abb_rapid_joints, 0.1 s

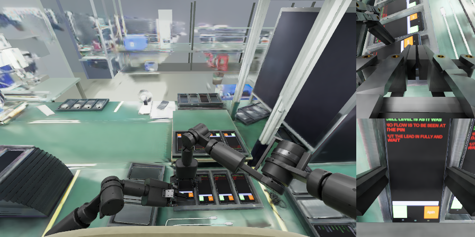R joints -32 109 38 -34 34 88 41, 493 -40 21, 0 -1 -100, 3 -100 1, 76. L joints -93 -91 144 -108 -18 67 45, 418 -20 62, 18 -71 -68, -95 4 -30, 3. Torso joints 93. Base. Camera 113 0 753, 80 0 -61, 0 -100 0
T_ROB_R: MoveAbsJ [-31.8,108.7,38.2,-34.2,34.0,87.6,41.4], vmax, fine, tool0;
T_ROB_R: g_MoveTo 76.3;
T_ROB_L: MoveAbsJ [-93.4,-91.5,144.3,-108.5,-18.4,67.2,44.5], vmax, fine, tool0;
T_ROB_L: g_MoveTo 3.3;
Set_torso [93.0];
Set_base [0.0,0.0,0.0];

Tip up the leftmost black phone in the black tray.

T_ROB_R: MoveAbsJ [-31.8,108.7,38.3,-34.2,34.0,87.7,41.3], vmax, fine, tool0;
T_ROB_R: g_MoveTo 66.4;
T_ROB_L: g_MoveTo 3.7;
